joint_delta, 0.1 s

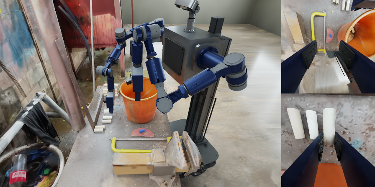R joints -13 97 -17 -42 87 69 70, 469 -120 42, 7 -3 -100, -30 -95 0, 20. L joints -150 -97 127 -106 -65 139 -68, 369 174 350, -4 -14 -99, -30 -94 14, 50. Camera 582 817 820, -28 -78 -56, -94 34 0

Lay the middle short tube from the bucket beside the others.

R488503498511494490500480 L500495504503502499496499
